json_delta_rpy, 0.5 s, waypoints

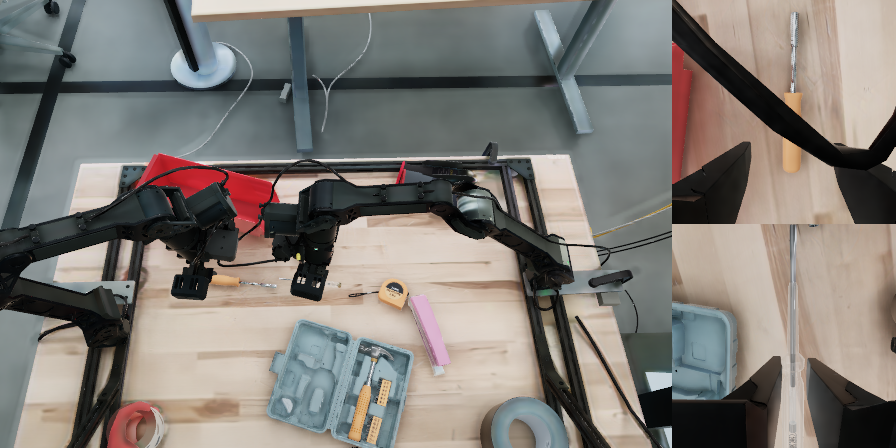R 36 38 86, -26 16 -95, 90 -31 -29, 11. L 80 228 137, 3 -20 -98, -97 24 -8, 47. Camera -323 53 1052, 44 -7 -89, -14 -99 1

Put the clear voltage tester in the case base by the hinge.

{"right": {"position": {"x": -75.0, "y": -4.5, "z": -15.9}, "rotation": {"roll": -8.5, "pitch": -6.8, "yaw": -28.8}, "grip": 0.00}, "left": {"position": {"x": 0.1, "y": 0.1, "z": -0.1}, "rotation": {"roll": 0.0, "pitch": 0.0, "yaw": 0.1}}}
